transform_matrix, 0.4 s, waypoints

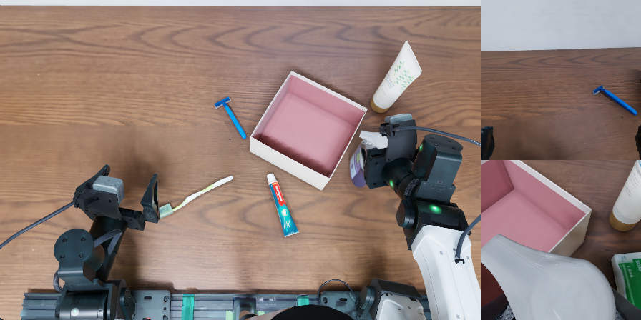R 311 -256 141, 75 17 -63, 21 -98 -3, 43. L 236 218 173, 96 -21 -17, -20 -98 7, 94. Camera 19 13 895, 33 0 -94, 1 -100 0
right matrix: 0.625 0.206 0.753 0.311 0.111 -0.978 0.175 -0.256 0.773 -0.026 -0.634 0.141; gripper: 0.043
left matrix: 0.177 -0.197 0.964 0.236 0.037 -0.978 -0.207 0.218 0.983 0.073 -0.166 0.173; gripper: 0.094

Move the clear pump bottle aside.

right matrix: 0.570 0.212 0.794 0.318 0.126 -0.977 0.170 -0.256 0.812 0.003 -0.583 0.167; gripper: 0.000
